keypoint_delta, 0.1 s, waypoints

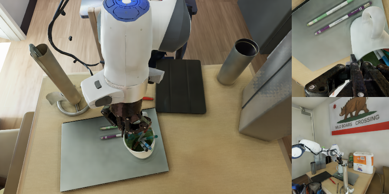R -58 506 147, -8 95 -30, 94 -3 -35, 6. Camera 667, -1 89 45, 100 1 0

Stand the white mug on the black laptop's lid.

R502504497471498505514499489
